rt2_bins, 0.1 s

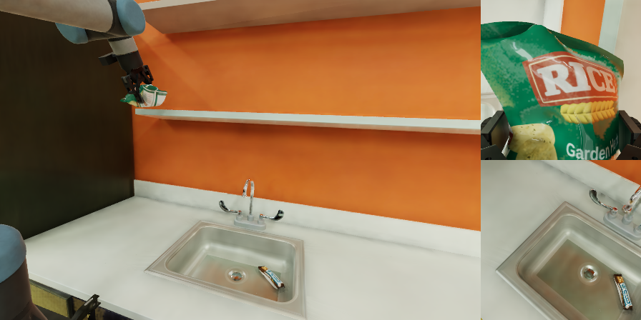R 511 134 555, 54 1 -84, 83 14 54, 76. Camera -128 -468 456, 94 30 -17, 31 -95 5

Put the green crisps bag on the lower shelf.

0 145 124 130 128 130 126 27
